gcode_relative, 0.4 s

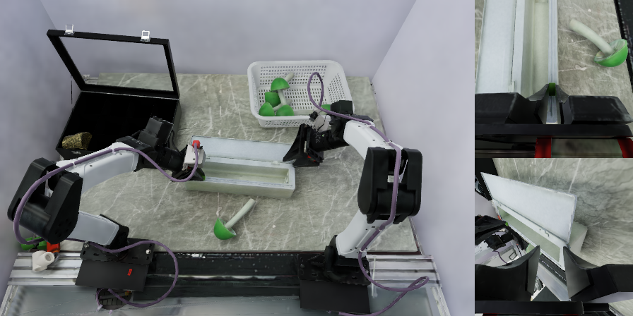R 299 -174 102, 13 67 -73, 0 -74 -68, 41. L 221 95 97, 2 -84 -54, -100 1 -5, 12. Camera -191 -28 939, 50 2 -87, 8 -100 2

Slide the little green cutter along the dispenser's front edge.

T1 G91 G1 X0.0 Y0.0 Z0.0 A0.0 B0.0 C0.0 S41.9
T2 G91 G1 X-3.8 Y-54.3 Z-0.1 A-1.4 B0.1 C-1.1 S0.0
